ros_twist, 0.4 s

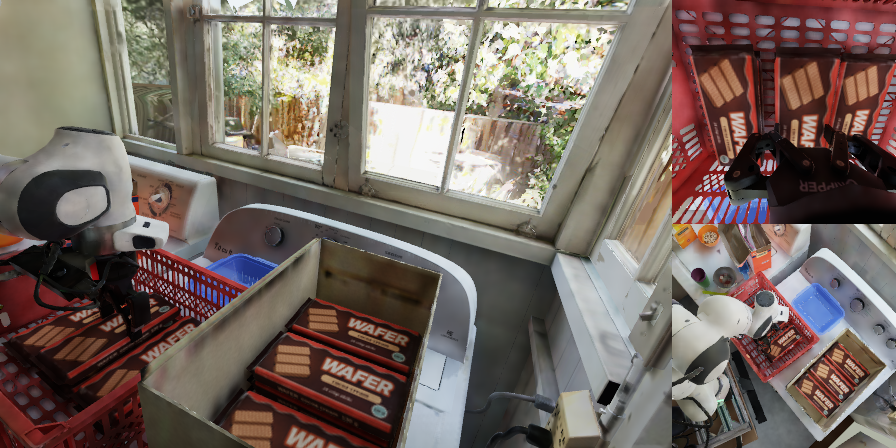R 353 175 45, -1 0 -100, -26 97 0, 73. Camera 240 -392 482, 70 60 -38, 68 -73 11

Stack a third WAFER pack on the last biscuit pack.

twist: {linear: {x: 0.004, y: -0.008, z: 0.189}, angular: {x: 0.02, y: 0.00, z: -0.15}}
gripper: {position: 0.034}
